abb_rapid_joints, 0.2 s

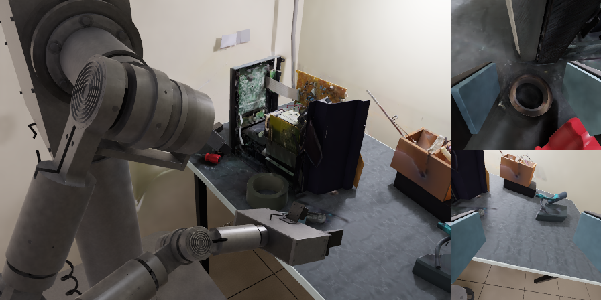R joints 59 -86 72 118 -47 -26 -152, 310 -406 212, 93 0 -38, 10 -96 26, 82. L joints -93 -94 148 -82 35 66 -65, 460 188 33, 64 -2 -76, -3 -100 0, 58. Camera -144 -791 768, 45 71 -55, 84 -53 0
T_ROB_R: MoveAbsJ [58.5,-86.2,71.7,118.4,-46.8,-26.3,-152.2], vmax, fine, tool0;
T_ROB_R: g_MoveTo 82.0;
T_ROB_L: MoveAbsJ [-92.7,-94.2,147.7,-81.9,35.3,66.0,-64.5], vmax, fine, tool0;
T_ROB_L: g_MoveTo 57.6;

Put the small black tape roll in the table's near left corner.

T_ROB_L: MoveAbsJ [-91.9,-95.0,146.2,-80.9,36.4,64.5,-63.9], vmax, fine, tool0;
T_ROB_L: g_MoveTo 58.0;
